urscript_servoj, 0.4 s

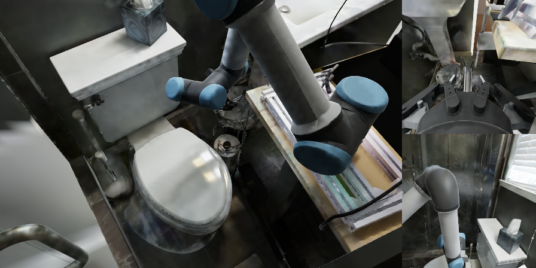R joints -171 -42 125 -148 -137 122, 391 12 291, -17 -77 -62, -98 21 0, 58. Camera -82 593 1162, 41 -37 -84, -67 -74 0
servoj([-2.9899, -0.7376, 2.1766, -2.5856, -2.3963, 2.1216])
rq_move(81)

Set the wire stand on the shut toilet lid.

servoj([-3.0621, -0.6242, 2.2101, -2.8219, -2.4272, 2.0027])
rq_move(99)
